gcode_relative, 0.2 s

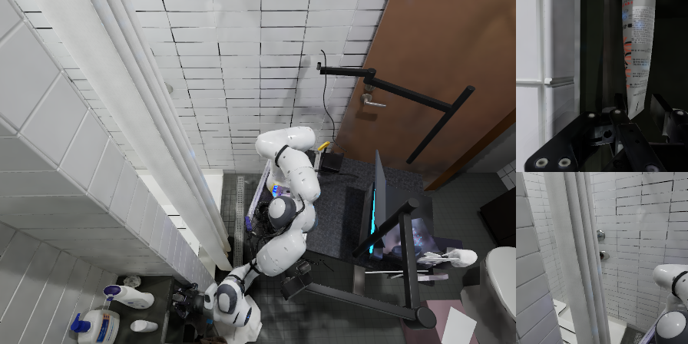R 311 648 -42, 97 2 -23, -2 100 0, 28. Camera -79 699 1120, 16 -55 -82, -96 -27 0

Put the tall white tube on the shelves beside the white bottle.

G91 G1 X0.0 Y0.0 Z0.0 A0.0 B0.0 C0.0 S27.6
